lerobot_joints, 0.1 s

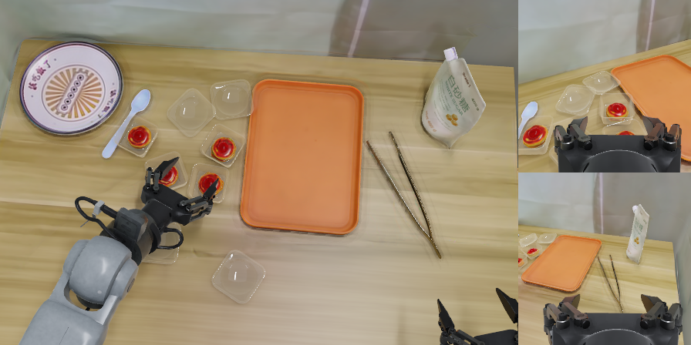R joints 44 -62 -107 137 41 -21 -17, 293 -338 210, 77 21 -60, 25 -97 -2, 89. L joints 66 -69 -12 -103 -11 34 6, 505 91 80, 75 -37 -54, -44 -90 1, 82. Camera 154 -38 1223, 30 2 -96, 5 -100 0
{"right_j1.pos": 44.2, "right_j2.pos": -61.7, "right_j3.pos": -107.2, "right_j4.pos": 137.1, "right_j5.pos": 41.4, "right_j6.pos": -20.6, "right_j7.pos": -17.0, "right_grip.pos": 100, "left_j1.pos": 66.4, "left_j2.pos": -69.3, "left_j3.pos": -11.9, "left_j4.pos": -103.1, "left_j5.pos": -11.4, "left_j6.pos": 34.5, "left_j7.pos": 6.0, "left_grip.pos": 91}

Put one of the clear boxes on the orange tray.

{"right_j1.pos": 44.2, "right_j2.pos": -61.7, "right_j3.pos": -107.2, "right_j4.pos": 137.1, "right_j5.pos": 41.4, "right_j6.pos": -20.6, "right_j7.pos": -17.0, "right_grip.pos": 100, "left_j1.pos": 64.0, "left_j2.pos": -70.5, "left_j3.pos": -10.3, "left_j4.pos": -99.8, "left_j5.pos": -10.6, "left_j6.pos": 33.4, "left_j7.pos": 5.9, "left_grip.pos": 91}
